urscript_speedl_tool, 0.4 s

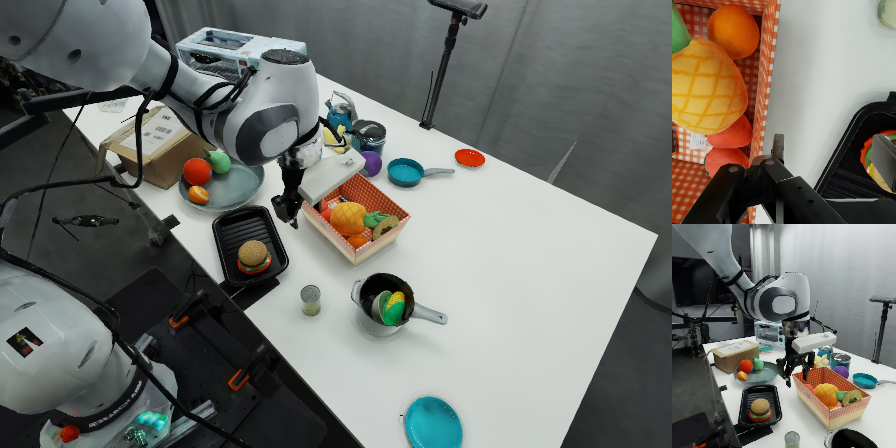R -66 546 499, 2 100 1, -69 2 -72, 67. Camera 698, 0 75 66, 100 0 0

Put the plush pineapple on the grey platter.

speedl(in_tool([0.070, -0.097, -0.022, 0.00, 0.00, -0.25]), a=5)
rq_move(64)
